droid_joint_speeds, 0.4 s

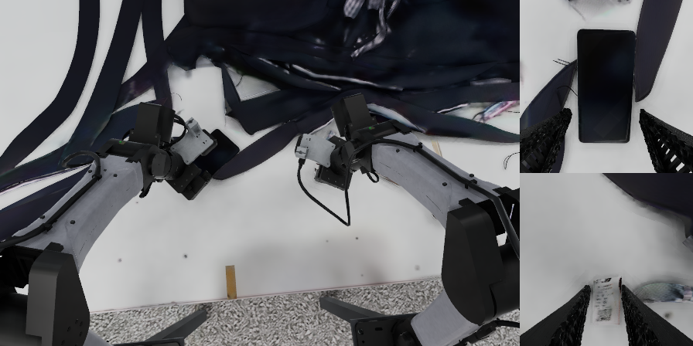R joints 12 112 69 -38 -13 -53, 361 -161 14, 10 24 -97, 91 -41 0, 42. L joints -15 112 72 -33 11 32, 389 138 33, 22 -26 -94, -76 -65 0, 93. Camera 146 9 750, 29 -3 -96, -9 -100 1

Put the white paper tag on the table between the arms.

[0.00, 0.02, 0.03, -0.04, 0.02, 0.00, 0.64, 0.00, 0.00, 0.00, 0.00, 0.00, 0.00, 0.00]
